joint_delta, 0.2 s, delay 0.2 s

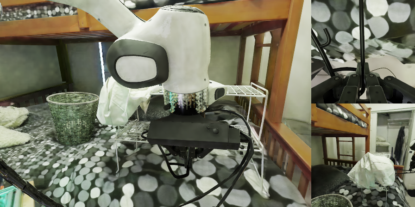R joints -3 1 -25 -135 21 140 -87, 482 -218 263, 19 14 -97, 68 -73 3, 7. Camera 213 -501 538, 51 81 -29, 84 -54 -4

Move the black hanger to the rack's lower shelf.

R532563531552506526577493
